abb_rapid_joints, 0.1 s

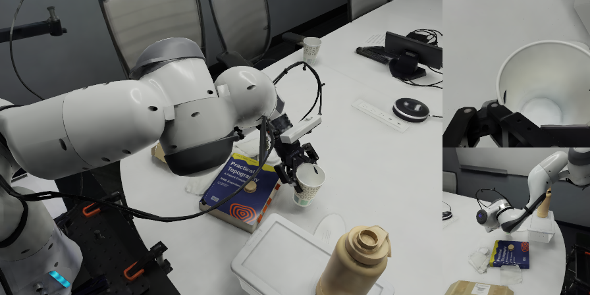R joints -36 72 45 -85 -104 96 -42, 665 -194 118, 2 -76 -65, -100 -2 -1, 81. Camera 55 -498 888, 47 54 -70, 75 -66 0
MoveAbsJ [-36.0,71.7,45.2,-85.0,-103.8,96.5,-42.0], vmax, fine, tool0;
g_MoveTo 80.5;

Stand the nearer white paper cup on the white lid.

MoveAbsJ [-35.7,71.5,45.3,-85.1,-103.2,95.1,-42.0], vmax, fine, tool0;
g_MoveTo 81.0;
